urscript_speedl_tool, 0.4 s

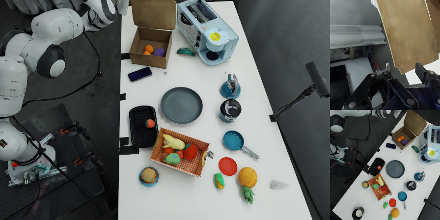R -187 762 1108, 46 55 70, -30 84 -45, 54. Camera 1122, 1 89 46, 100 -1 0

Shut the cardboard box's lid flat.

speedl(in_tool([-0.001, -0.001, 0.000, 0.02, 0.00, 0.01]), a=5)
rq_move(101)
